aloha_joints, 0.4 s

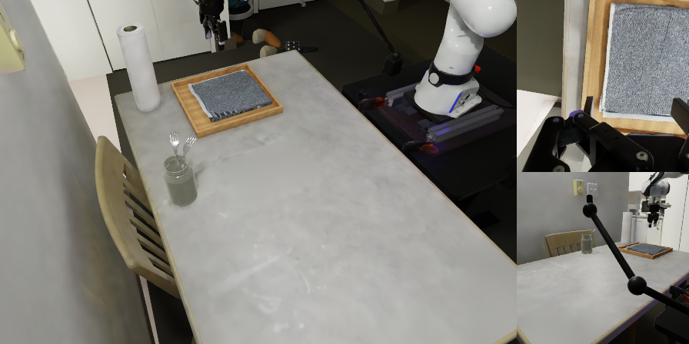R joints -29 47 -10 -68 8 115 -47, 612 -445 176, 0 0 -100, -10 99 0, 88. Camera 964 632 803, -28 -60 -75, -90 43 0
[-0.509, 0.823, -0.182, -1.186, 0.148, 2.006, -0.823, 1.00]

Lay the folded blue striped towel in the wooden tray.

done
